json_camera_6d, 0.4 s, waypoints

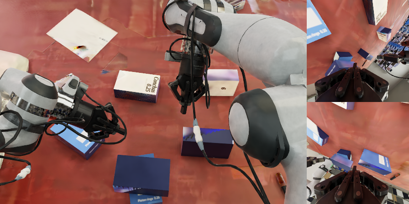R 94 24 951, -16 95 26, 94 7 34, 0. L -95 87 917, 78 40 48, 54 -82 -19, 0. Camera 953, 0 -58 -82
{"right": {"position": [0.094, 0.024, 0.951], "rotation": [-0.306, -0.304, 0.902, 0.938, 0.066, 0.340], "gripper": 0.000}, "left": {"position": [-0.095, 0.087, 0.917], "rotation": [-0.318, -0.405, 0.857, 0.536, -0.823, -0.189], "gripper": 0.000}}

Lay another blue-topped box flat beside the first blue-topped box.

{"right": {"position": [0.243, 0.059, 0.932], "rotation": [-0.016, 0.068, 0.998, 0.938, 0.346, -0.009], "gripper": 0.000}, "left": {"position": [0.026, 0.071, 0.930], "rotation": [-0.023, -0.225, 0.974, 0.707, -0.693, -0.144], "gripper": 0.000}}
